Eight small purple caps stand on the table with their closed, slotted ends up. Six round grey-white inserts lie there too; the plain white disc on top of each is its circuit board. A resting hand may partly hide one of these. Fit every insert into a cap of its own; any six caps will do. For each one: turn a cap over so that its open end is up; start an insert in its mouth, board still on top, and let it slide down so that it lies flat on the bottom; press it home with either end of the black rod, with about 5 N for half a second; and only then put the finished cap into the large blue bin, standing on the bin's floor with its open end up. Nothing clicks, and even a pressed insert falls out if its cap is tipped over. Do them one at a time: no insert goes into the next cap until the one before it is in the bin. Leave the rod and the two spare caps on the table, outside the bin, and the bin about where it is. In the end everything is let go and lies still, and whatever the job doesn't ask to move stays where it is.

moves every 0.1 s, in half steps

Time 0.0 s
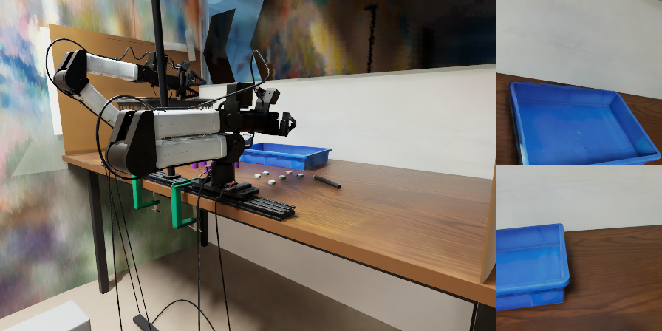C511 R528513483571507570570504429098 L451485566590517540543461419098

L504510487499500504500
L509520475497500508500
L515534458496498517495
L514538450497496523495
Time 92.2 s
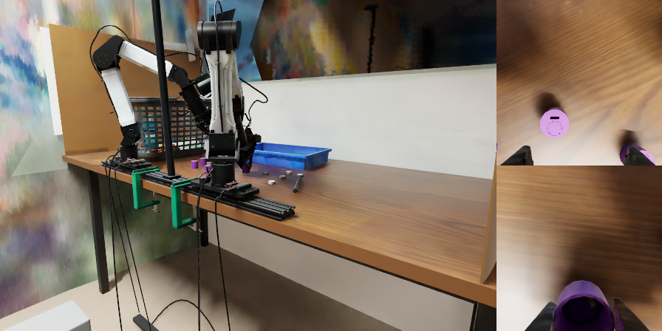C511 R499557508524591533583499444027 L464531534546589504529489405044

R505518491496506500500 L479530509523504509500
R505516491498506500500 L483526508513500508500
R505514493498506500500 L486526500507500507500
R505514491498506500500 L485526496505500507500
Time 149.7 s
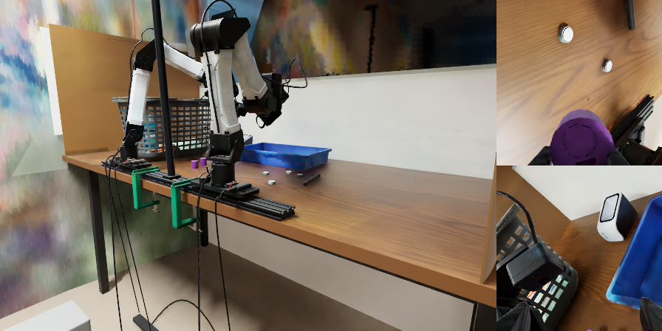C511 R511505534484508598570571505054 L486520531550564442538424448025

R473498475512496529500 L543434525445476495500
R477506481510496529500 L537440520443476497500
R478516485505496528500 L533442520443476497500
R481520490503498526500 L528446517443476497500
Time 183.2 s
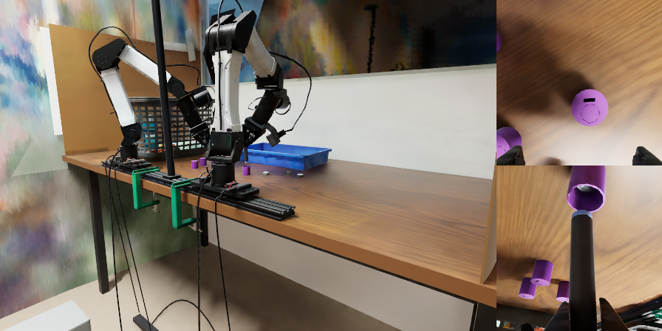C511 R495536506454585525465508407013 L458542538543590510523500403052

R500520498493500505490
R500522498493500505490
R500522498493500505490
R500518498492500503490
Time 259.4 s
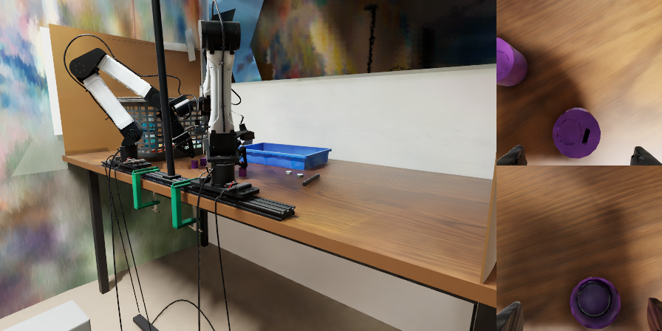C511 R494554502548582530550502413061 L442550536546588513526500403050

R509520495490500499500
R508518497492502501500
R506516499
R506516499496502500500
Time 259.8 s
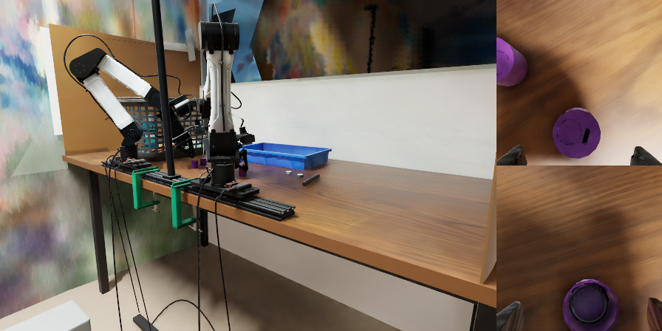C511 R495556502549583527550499414061 L442550536546588513526500403050

R506514497
R505510495
R505506495
R505506495
R505506495
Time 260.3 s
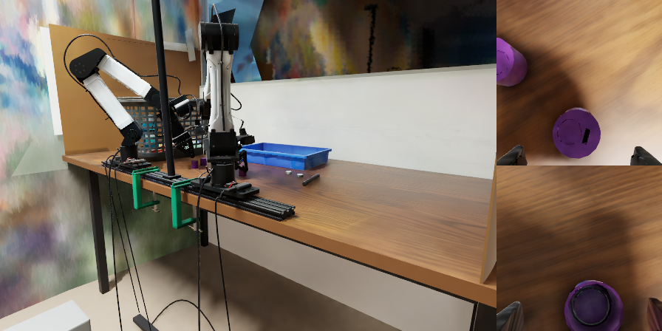C511 R495557502549583527550498414061 L442550536546588513526500403050

R505506495
R505506495
R504506498
R501506496498500502495
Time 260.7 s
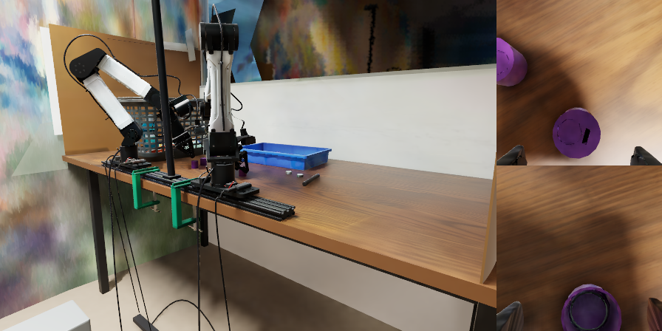C511 R495558502549583526550498413060 L442550536546588513526500403050

R500504496498500502495
R500504496498500500490
R500502496498500500490
R500502496498500500490
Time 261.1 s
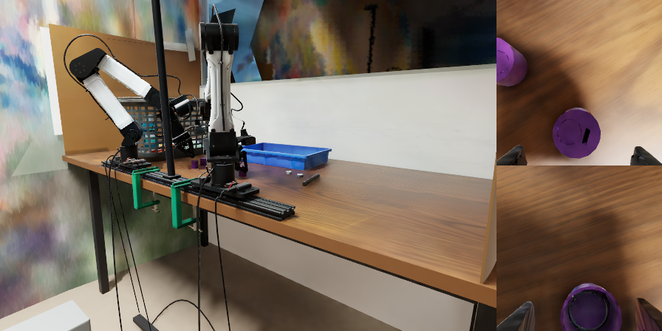C511 R495558502549583526550498413048 L442550536546588513526500403050

R500502498500500500490
R502502498500500500490
R501502496500500500490
R501502496498500500490
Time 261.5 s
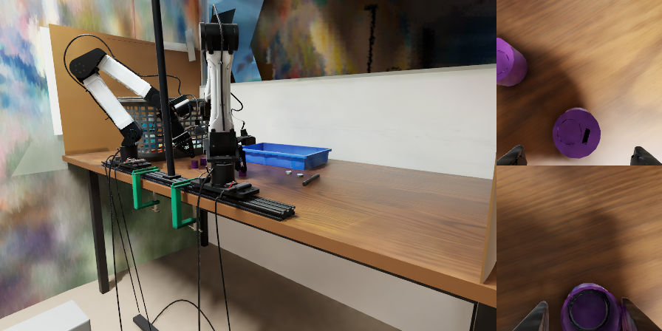C511 R495558502549583526550498413033 L442550536546588513526500403050

R501502496500500500490
R500502498500500500490
R500502496500500500490
R500502498498500500491
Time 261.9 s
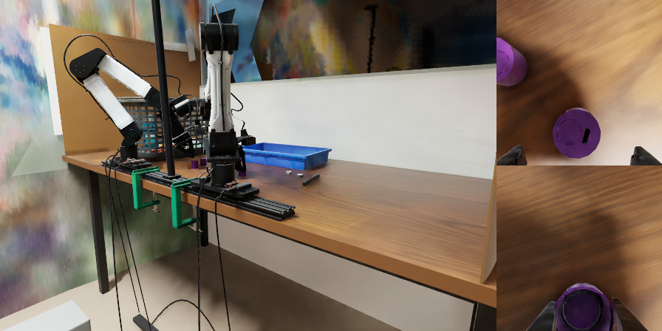C511 R495558502548583526550498413025 L442550536546588513526500403050

R500500498498500500495
R499472508504500501495 L504508501
R497444521510500501495 L511516505
R494438529514500502505 L509518505498500502500
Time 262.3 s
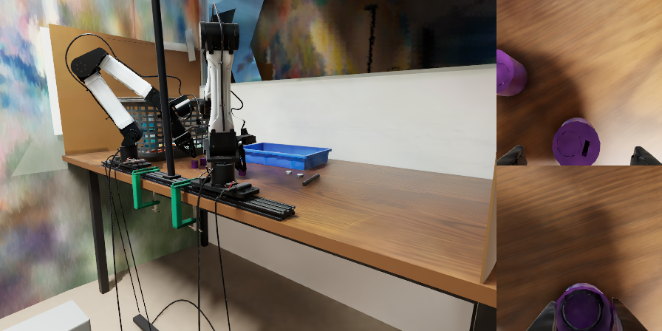C511 R495556501548584526550498413025 L444551537547587513526500403050

R495418543516500502500 L500524502497500508500
R501408540512500500500 L500524500497500506500
R501412538512500500500 L502520500
R509416553512498500500 L502518500497500506500
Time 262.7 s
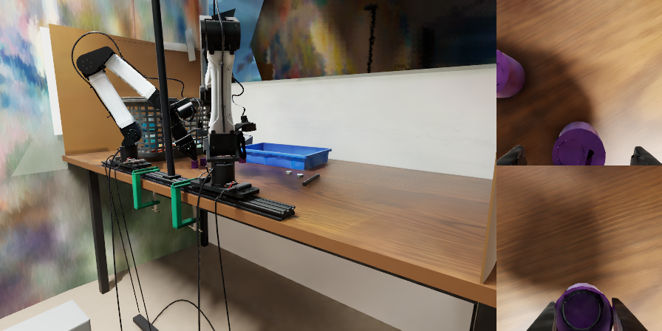C511 R495546504548583527549500413025 L444553537545588513526500404050

R520420560506496501500 L498520500497500508500
R527428573504494500500 L500520500497500508500
R526442577502490500500 L506514501497500504500
R528464575496486499500 L506512501499500504500
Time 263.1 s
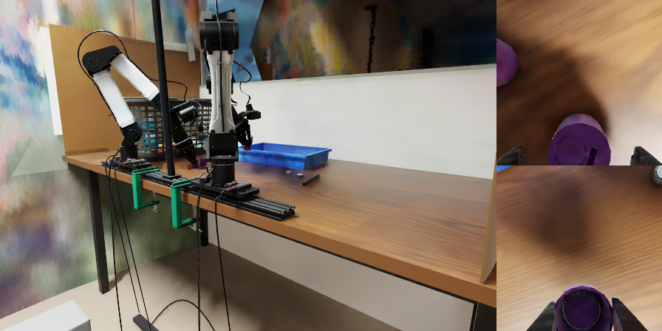C511 R500536515548583530550502413025 L443557537540591511526500404050

R527470573494484499500 L508510501
R530474577496482499500 L508506503
R530476579496482499500 L508502501
R530482581496482499500 L504502501
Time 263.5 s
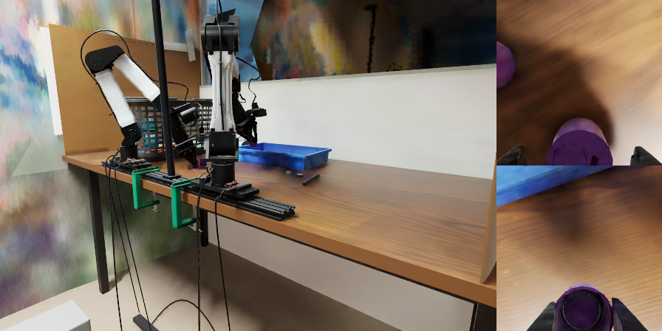C511 R506535525547584528555498417025 L443557537539591511526500404050

R529482585498480500500 L504502501
R529482589500480500500 L504504501
R530480593504480500500 L504504501
R530482597504478500500 L502502500498502500495
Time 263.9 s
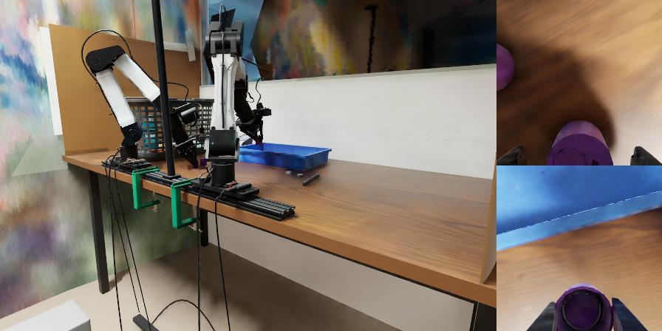C511 R512535538544584530562496421025 L444558537540591511526500404049

R530484595504478500500 L502502500498502500495
R530488595504478500500 L502502500500502500490
R528490595504478501500 L502502500500502500490
R528494595504478501500 L502500500500500500490
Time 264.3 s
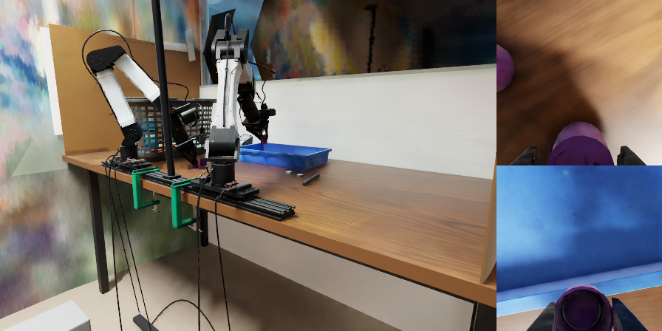C511 R518535551541585534568496427025 L444558537539591511526500403036

R528496593504478501500 L502500498500500500490
R528502591502478500500 L502500500500500500490
R527508589502478500500 L502498500500500500490
R527520583502480500500 L502498500500500500490
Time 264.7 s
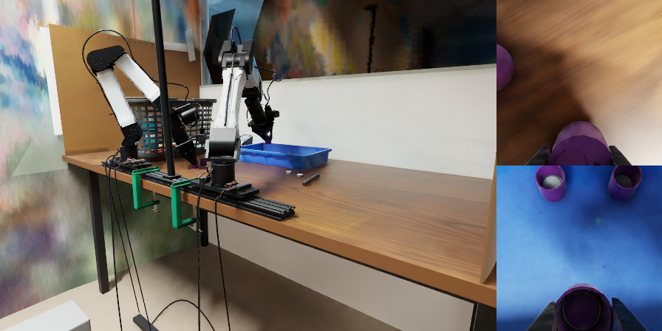C511 R523538565538584539575497434025 L444558537539591511526500403026

R526528577500480502500 L502498500500500500490
R521536568500482502500 L502498500500500500495
R518538560502482502500 L502498500500500500495
R510538547502484502500 L502498500500500500495
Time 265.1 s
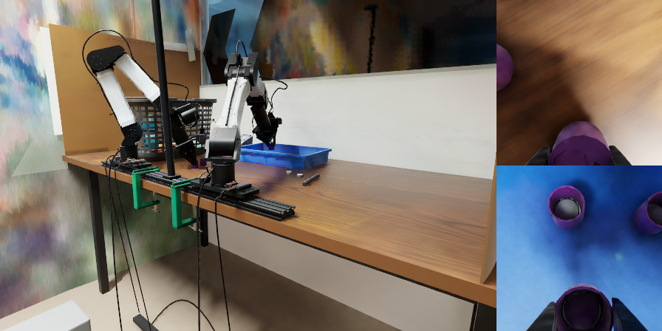C511 R527546574534585539580496440025 L444558537539591511526500403026

R507532541504484501500 L502498500500500500505
R504524534506486501500
R504520530506486499500
R501516524504490500500
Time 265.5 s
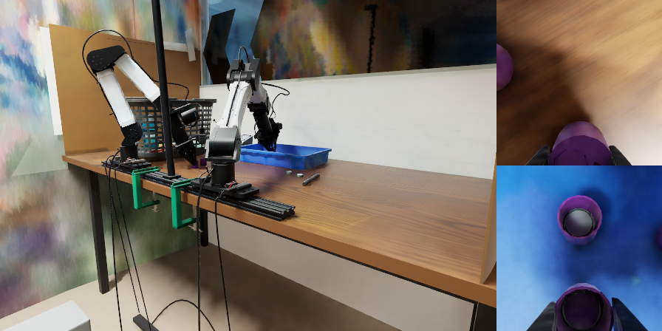C511 R528551577532585543583497444025 L444558537539591511526500403026

R498522516502490502500
R500522512502494502500
R499522508
R498528502
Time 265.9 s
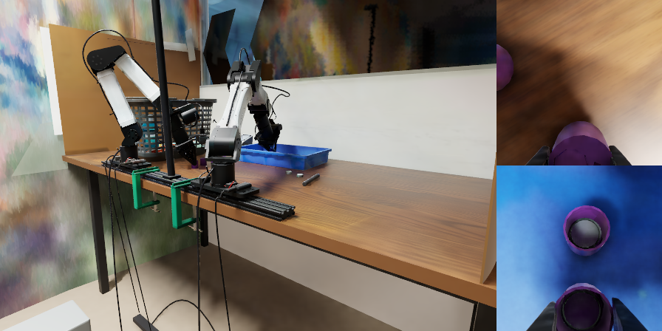C511 R528553579532583545584497446025 L444558537539591511526500403026

R496534500
R496536499
R498536498
R498528498
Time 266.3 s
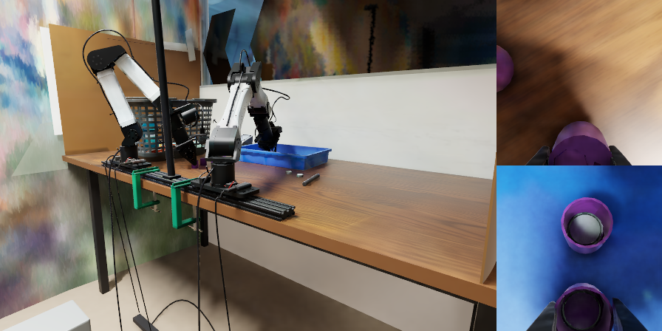C511 R528555579531584545584497446025 L444558537539591511526500403026

R496522500
R496518500
R498516502
R498516500
R496516502
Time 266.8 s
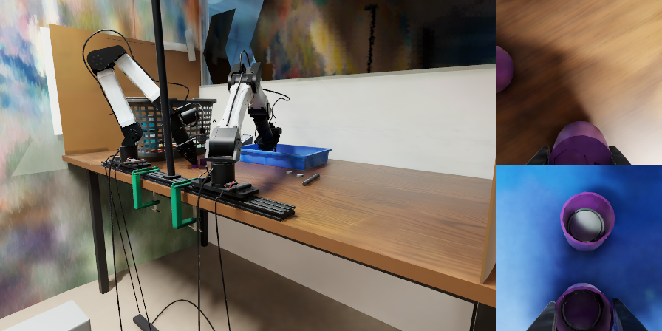C511 R528557579531584544585497447025 L444558537539591511526500403026

R498512502
R498506502
hold
hold
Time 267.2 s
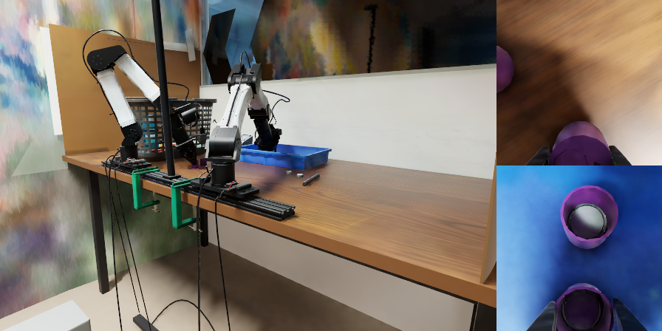C511 R528558579531584544585497447026 L444558537539591511526500403026

R500500502500498500529 L510472503501500494500
R500500502500498500529 L521444507503500490500
R500498502500498500516 L527438509504500485500
R502492504 L531428506494498485500
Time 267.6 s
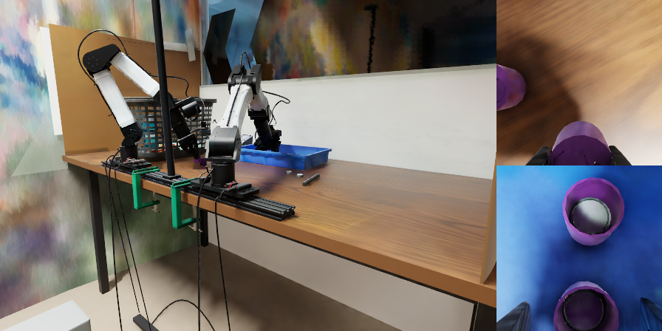C511 R528559579529585544585497448053 L446551538542590511526500403026

R502490504 L522426501483494492500
R502490504 L522434501481494490500
R504452514506502497500 L542428501474492487500
R507414525512502497500 L550426498465490492500
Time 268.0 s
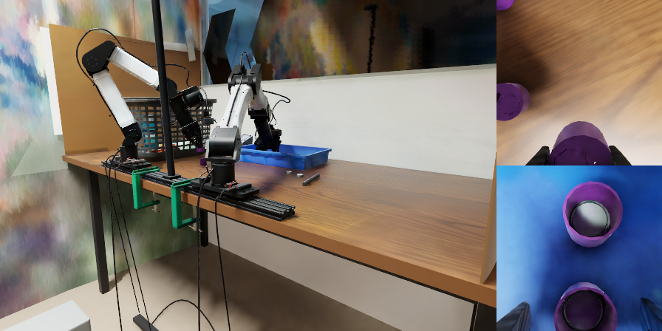C511 R528557580529585544585497448053 L450540539543590504530490405026

R507390525512500499500 L558432497459488493500
R504380520510500499500 L558446495457486493500
R503394512510500499500 L541468491463488497500
R497394494514500500500 L541472491461488497500
